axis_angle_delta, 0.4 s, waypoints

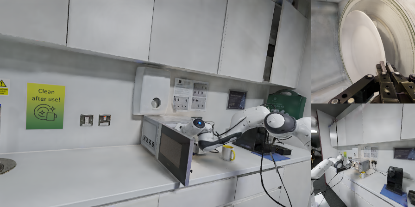R 869 198 84, 77 -9 -63, -63 6 -78, 3. Camera -138 970 477, 86 -50 -9, -49 -87 11

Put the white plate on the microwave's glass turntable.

position: 0.5 0.2 -0.3; rotation: 0.63 -0.55 0.55 0.4; gripper: 0.0
